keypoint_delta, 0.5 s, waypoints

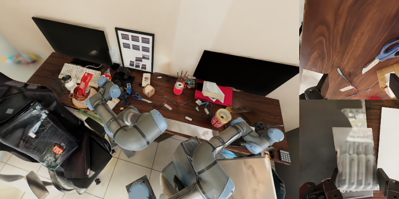R 764 1125 307, 12 97 21, 98 -8 -19, 60. L -168 1049 607, 50 87 3, -15 5 99, 88. Camera 1194, 0 86 50, 100 0 0

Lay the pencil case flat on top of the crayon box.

R500500500539497492461504508 L675412534561488429441497446
